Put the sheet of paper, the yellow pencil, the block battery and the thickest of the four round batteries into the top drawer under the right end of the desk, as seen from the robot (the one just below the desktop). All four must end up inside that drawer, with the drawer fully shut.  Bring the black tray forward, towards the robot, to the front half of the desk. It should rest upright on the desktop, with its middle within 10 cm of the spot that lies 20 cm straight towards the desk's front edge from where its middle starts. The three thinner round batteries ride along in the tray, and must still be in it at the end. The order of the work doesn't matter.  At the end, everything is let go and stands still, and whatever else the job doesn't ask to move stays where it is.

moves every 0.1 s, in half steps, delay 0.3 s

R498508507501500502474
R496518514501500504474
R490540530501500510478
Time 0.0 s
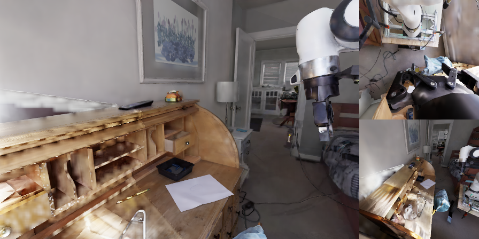C512 R597542363511597478430492429088e680473299

R487560546503502516488
R490556543500500515500
R491562547501500516500
R488566550501500518500
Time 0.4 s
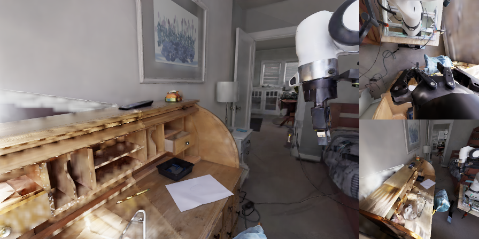C512 R596546366507598479430490430062e680473300

R486574557502500520500
R490556541501500516500
R488558541501500516500
R483560547501500518500
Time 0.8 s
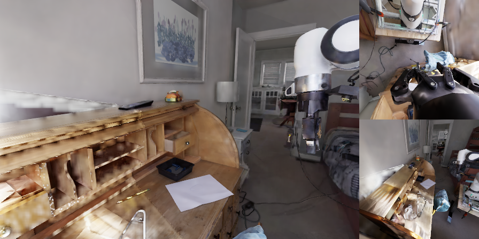C512 R595556373500598480430486430062e679472302

R481570554502500520500
R488556541501500516500
R488560543499500517500
R484562549501500518500
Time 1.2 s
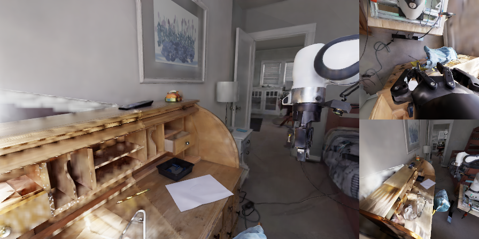C512 R593565380492598482431482430062e677470305

R482570558502500520500
R486556544501500516500
R487560546501500516500
R484564549501500518500
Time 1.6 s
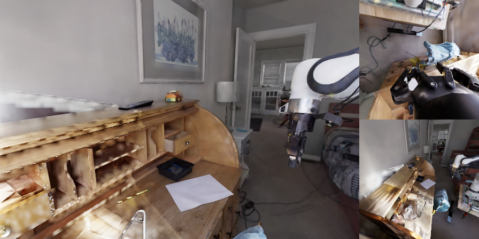C512 R591575387483597483432476431062e673468311

R480572556502500520500
R484558543501500516500
R482562545502498514500
R480564550503498516500
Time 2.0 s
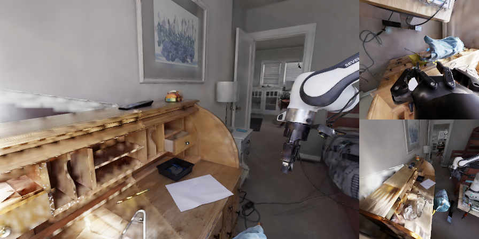C512 R589584394475595484433471431062e668466319

R478572557504500520500
R484558549503500516500
R485562553504500513500
R481564560505498515500
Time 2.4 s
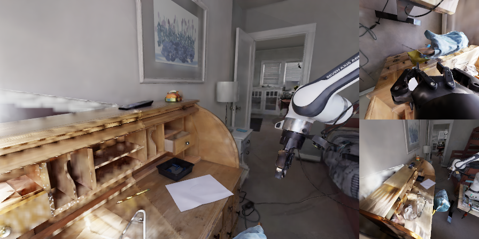C512 R587592399468593484435466431062e662464327

R477572568505498517500
R482558558504498511500
R484564564505498511500
R481568567506500513500
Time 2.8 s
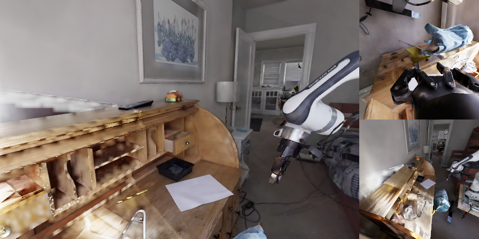C512 R585602406458590485438460432062e653465338

R478576572507500517500
R485562559505498511500
R483566560504498511500
R480568565505498515500
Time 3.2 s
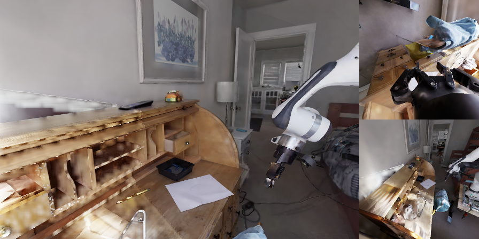C512 R583610412452587487440457432062e643467346

R480574571504498520500
R487560559505498515500
R485566561505498515500
R477568561503498518500
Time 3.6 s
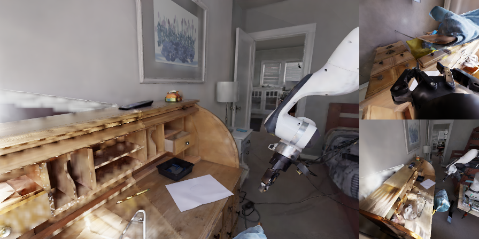C512 R581619419447584489443455432062e632472355

R472574567504500520500
R480560556505500515500
R480566558505498515500
R477568561504498520500
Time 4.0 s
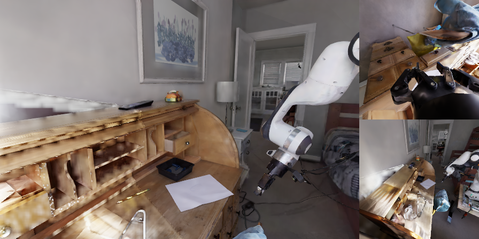C512 R580629427440580490446451432062e623481366

R476570566505500522500
R482560558505500517500
R485556553505500515500
R481548546505500515500
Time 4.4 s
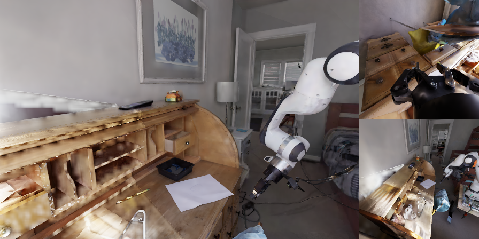C512 R578637432435576490449448431062e619489374

R480538544505500515500
R481534539504500513500
R486528536505500511500
R487522531505500509500
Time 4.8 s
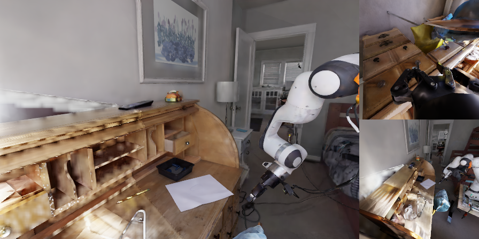C512 R577645438431572491452446431062e617497381

R487518527505500509500
R487514525505500509500
R487512525503500510500
R489512524503500510500
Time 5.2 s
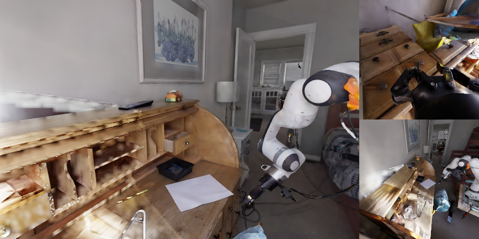C512 R576649441429570492453445431062e617502385

R489510520505500509500
R491506517504500507500
R491502513504500507500
R491498511504500505500
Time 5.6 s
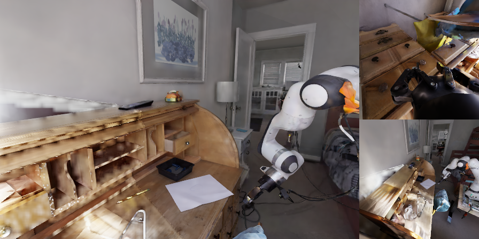C512 R576651443428569492454444431062e616505387

R493496511504500505500
R493494511504500505500
R495496510
R498498507
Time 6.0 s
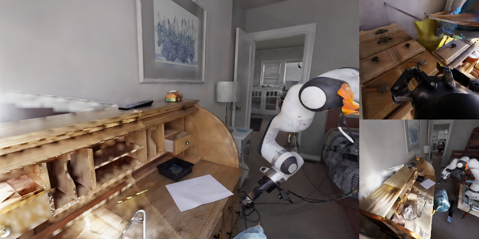C512 R575652443427568492455444431062e617506388

hold
hold
hold
hold
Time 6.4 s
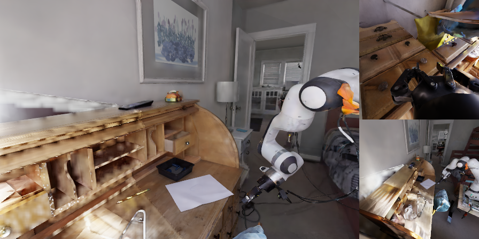C512 R575651444426567493456444430062e617506388

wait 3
R496504499
R490508501
R475520501
R461532504
R451544505
R452550506
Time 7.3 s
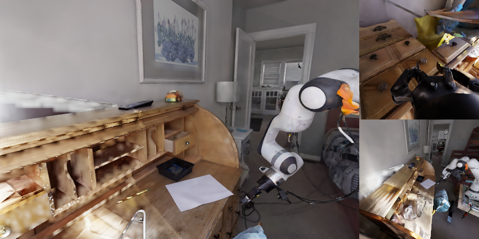C512 R572652444425566493456443430062e616508389

R456550507
R471540509
R478534509
R482528510
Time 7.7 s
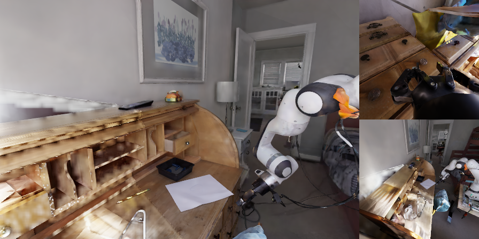C512 R566656444424565493457442430062e615511390

R482524510
R483522507500502494500
R485522505500502494500
R485522505500502494500
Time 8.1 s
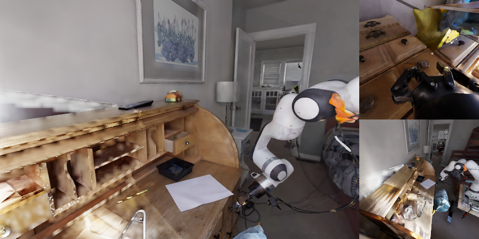C512 R562660445424565492458443430062e613516391

R485522505500502494500
R487520504500502494500
R491516505498502494500
R497512503498502494500
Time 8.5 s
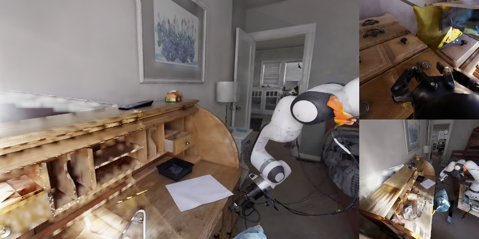C512 R560662445424565493458443429062e612517391

R499510504498502494500
R501508504498502492500
R501506504498502494500
R501506502498502494500
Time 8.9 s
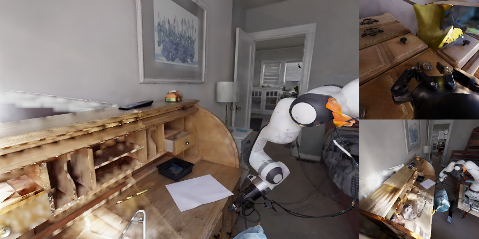C512 R559663445424565493458443429062e611519391

R500504500
R501504498
hold
hold
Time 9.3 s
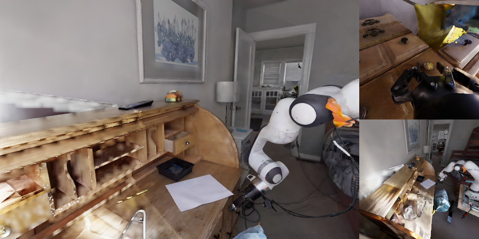C512 R558664446425566493457444430062e611519391

R504500501
hold
hold
hold
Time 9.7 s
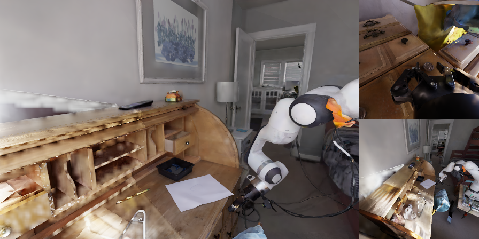C512 R558664446426567493456444430062e610519391

hold
R499498498500500500460
R499498498500500500460
R499498498500500500460
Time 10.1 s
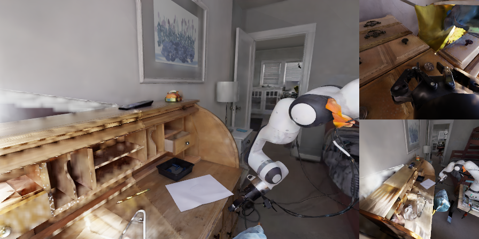C512 R559664446426567493456444430060e610519391

R499498498500500500460
R499498498500500500462
R502500499499500498467
R502500499499500498467
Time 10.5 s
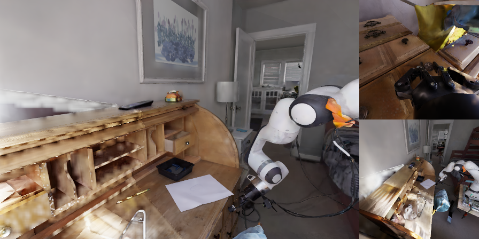C512 R558664446426566493456443430033e610519391

R502500499499500498467
hold
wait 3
R509500495
R516500491
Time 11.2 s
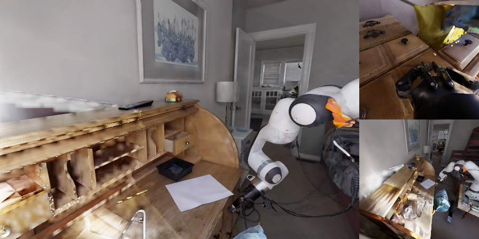C512 R558664446426567493456443430033e610519391

R539500478499498496490
R560500463496496495490
R584500447496494493490
R600500438493494492490
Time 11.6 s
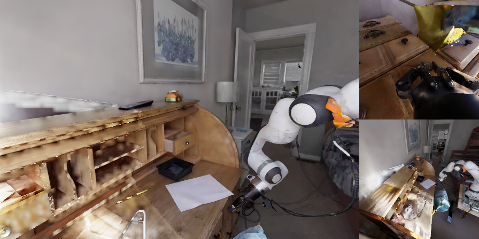C512 R559664445426567492456444430033e611518390

R596500439496494493490
R598500438496494495490
R602500435497492497490
R593500442498492499490
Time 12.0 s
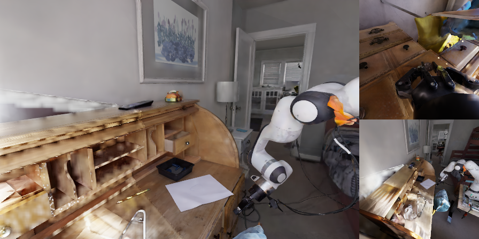C512 R568664440429570489455443431033e612516390

R596500439498492499490
R598500438498492499490
R589500443498492499490
R593500442499492498490
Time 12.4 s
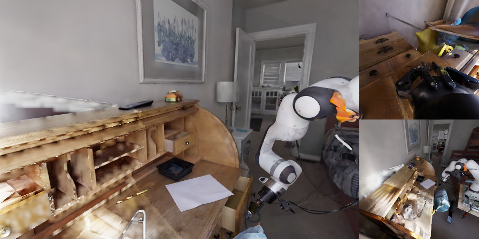C512 R578664433432572485454443432033e614512390

R596500439499492496490
R587500444499492498490
R591500443499492498490
R589500443499492498490
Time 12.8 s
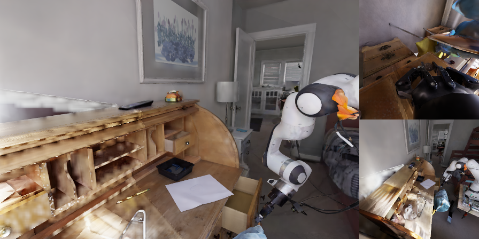C512 R589664426435574481454442432033e616510390

R584500447499492498490
R565500459500494500490
R556500464501494502490
R549500468501494502490
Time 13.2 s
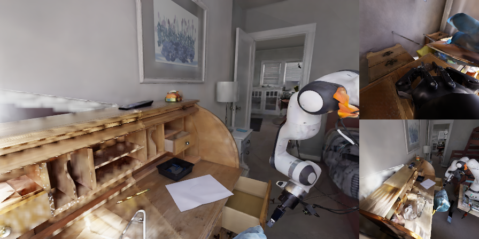C512 R601664419438576477454442432033e618508390

R548500471501494504490
R544500472501494504490
R540500475503494503490
R537500476503496503490
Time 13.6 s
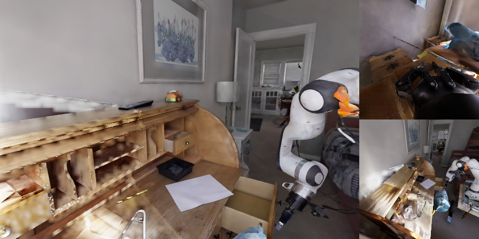C512 R605664416440576476454442433033e619507390

R535500479503496503490
R533500479503496503490
R533500479503496503490
R528500483504496505490
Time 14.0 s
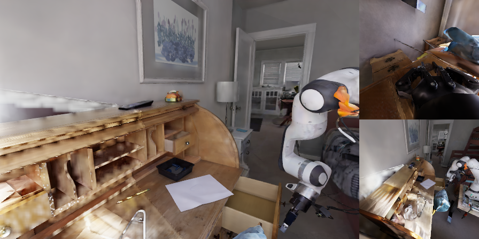C512 R609664413441577475454442433033e620506390

R524500484504496505490
R519500488504496505490
R517500488504496505490
R516500491504496505490
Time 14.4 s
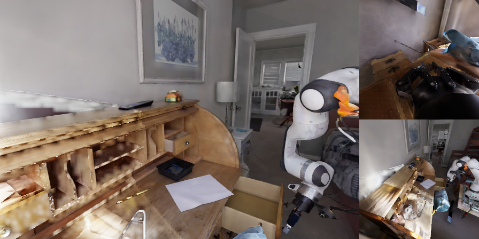C512 R611664412441577474454442433033e621506390

R516500491504496505490
R514500491504496505490
R510500493504496505490
R509500495504496505490
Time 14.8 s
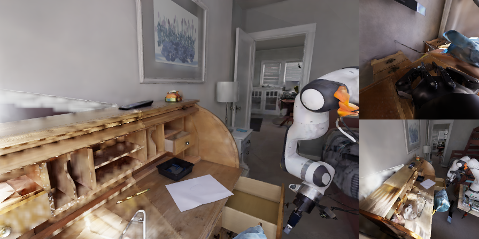C512 R612664412441577474454442433033e621506390

R507500496504496505490
R507500496504496505490
R507500496504496505490
R505500496504496505490
R503500497504496505490
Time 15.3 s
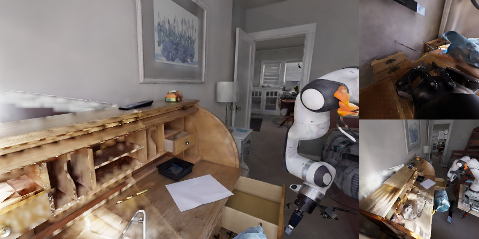C512 R612664411441577474454442433033e621506390

R504500499504496505490
R504500499504498505490
R502500499504498505490
hold
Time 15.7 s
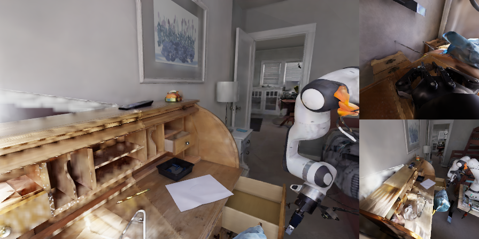C512 R613664411441576474455442432033e622506391

hold
R495500504
R495500504
R495500504500500500527
